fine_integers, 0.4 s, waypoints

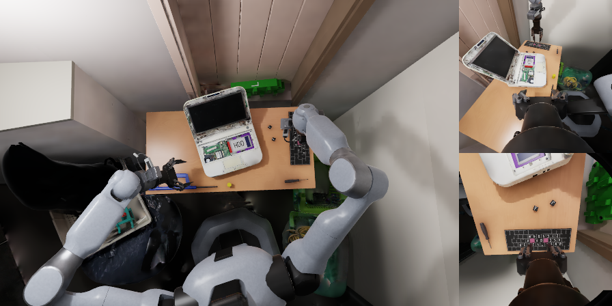R 434 -462 29, -6 -16 -99, 95 -30 -1, 47. L 425 52 126, -1 -65 -76, -100 -4 4, 86. Camera 284 -81 1363, 13 -4 -99, -31 -95 0
43371,-46175,2942,24496,17966,-2158,4684,42470,5159,12640,18465,-17528,6377,8647

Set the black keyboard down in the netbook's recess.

43638,-45521,2130,24469,17954,-2148,4614,42467,5160,12635,18462,-17522,6367,8624
